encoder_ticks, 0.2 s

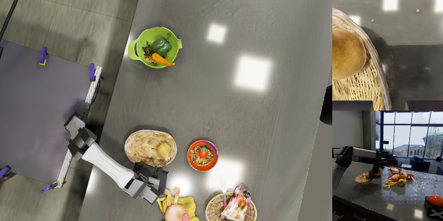R joints -26 119 108 -79 -24 -26, 346 -111 77, 18 37 -91, 4 -93 -37, 5. Camera 428 7 1439, -2 9 -100, 98 22 0
1752,3402,3276,1149,1774,1751,5

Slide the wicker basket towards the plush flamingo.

1743,3415,3233,1177,1775,1753,0
